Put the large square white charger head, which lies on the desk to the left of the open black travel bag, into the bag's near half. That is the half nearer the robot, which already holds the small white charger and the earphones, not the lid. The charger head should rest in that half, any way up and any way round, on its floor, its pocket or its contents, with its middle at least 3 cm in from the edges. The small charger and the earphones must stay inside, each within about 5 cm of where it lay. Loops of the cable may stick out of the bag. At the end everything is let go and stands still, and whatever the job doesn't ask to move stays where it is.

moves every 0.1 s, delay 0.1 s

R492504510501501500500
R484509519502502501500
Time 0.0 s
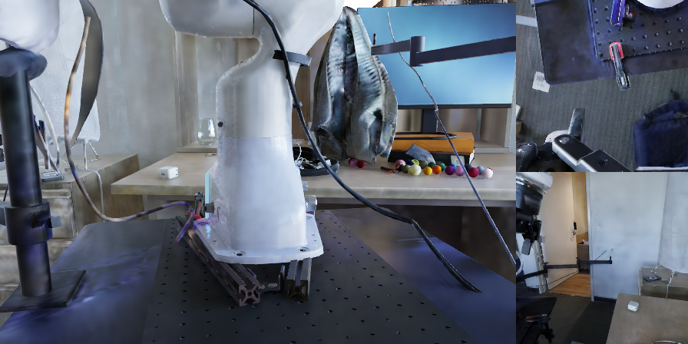C511 R508478474517594470401517498088e502397376

R474514529503504501500
R468516535503505501500
R467516537503505501500
R467516539503506501500
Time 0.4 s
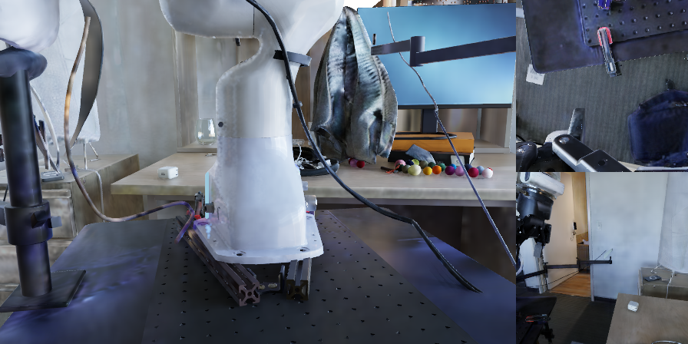C511 R502482481515595473401515500088e501395381

R466515540503506501500
R466515541503506501500
R466516541502506501500
R465517541502506501500
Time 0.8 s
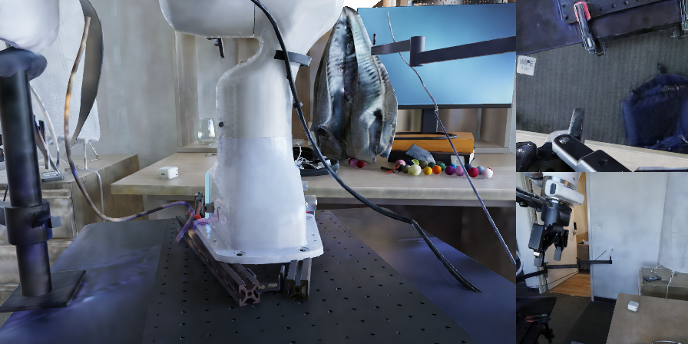C511 R493487491513596476401515505088e500391392

R466517541503506501500
R465518540503506502500
R465518540503506502500
R465518539503506502500
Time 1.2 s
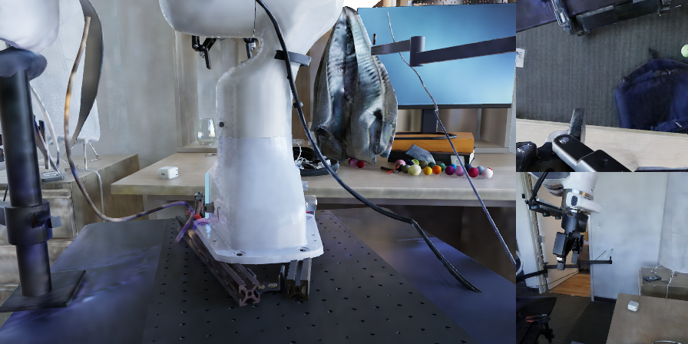C511 R485493502511597479401513509088e499388404

R465519540503507502500
R465519540503507502500
R465520539503506502500
R465521539503506502500
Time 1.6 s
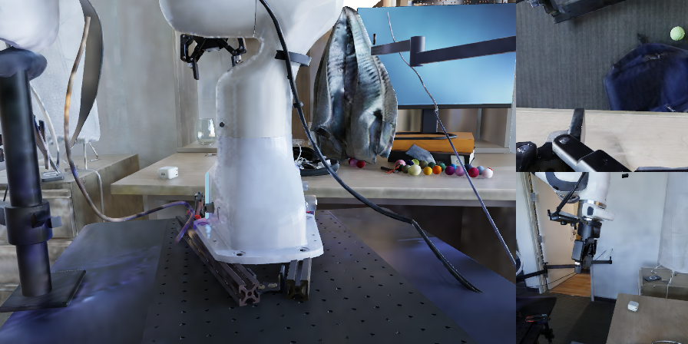C511 R476499512509598482402512514088e497388416

R465522539503506502500
R465522539503506502500
R466523539503506501500
R466523539503506501500
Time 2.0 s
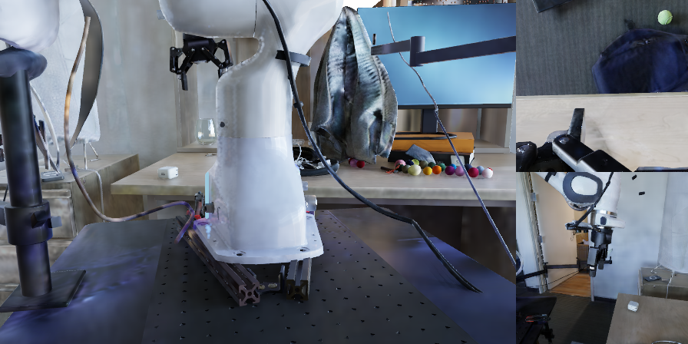C511 R467506522507599485402509519088e495389428

R468524539503506501500
R469525539503506501500
R470526540504506500500
R471526539504506500500
